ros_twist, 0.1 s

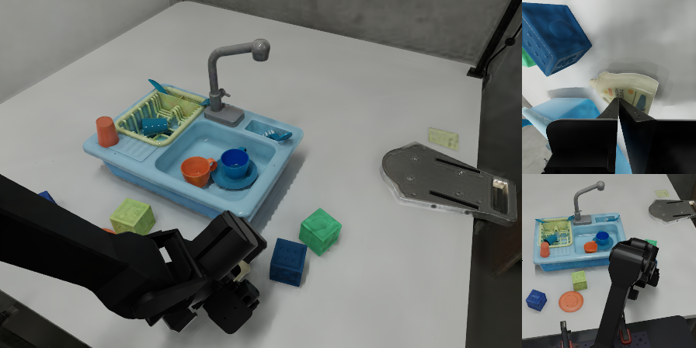R 429 -195 41, 59 4 -81, -74 42 -52, 0. Camera 204 -360 569, 62 28 -73, 43 -90 2

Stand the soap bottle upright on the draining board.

twist: {linear: {x: -0.019, y: 0.005, z: 0.001}, angular: {x: -0.01, y: 0.04, z: 0.03}}
gripper: {position: 0.000}
